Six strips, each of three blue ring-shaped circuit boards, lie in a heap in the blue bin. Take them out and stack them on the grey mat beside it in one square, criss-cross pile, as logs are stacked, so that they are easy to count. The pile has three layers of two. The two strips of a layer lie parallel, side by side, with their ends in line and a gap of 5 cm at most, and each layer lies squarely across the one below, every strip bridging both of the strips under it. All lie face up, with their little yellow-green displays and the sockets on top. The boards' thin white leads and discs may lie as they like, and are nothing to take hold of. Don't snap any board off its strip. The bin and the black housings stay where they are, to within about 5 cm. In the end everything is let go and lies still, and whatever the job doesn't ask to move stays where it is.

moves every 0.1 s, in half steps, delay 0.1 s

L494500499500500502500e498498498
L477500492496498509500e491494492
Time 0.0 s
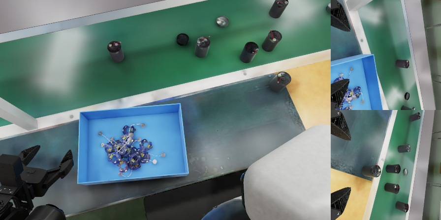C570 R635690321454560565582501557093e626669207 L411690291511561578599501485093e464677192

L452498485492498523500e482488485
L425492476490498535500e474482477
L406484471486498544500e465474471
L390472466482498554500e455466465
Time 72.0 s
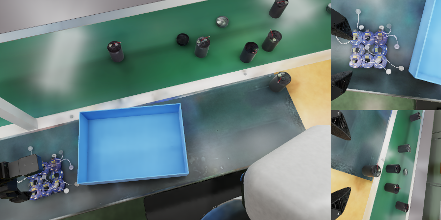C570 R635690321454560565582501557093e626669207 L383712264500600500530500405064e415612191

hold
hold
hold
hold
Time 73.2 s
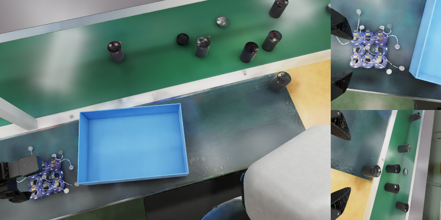C570 R635690321454560565582501557093e626669207 L382712264500600501530501405064e415612191

done
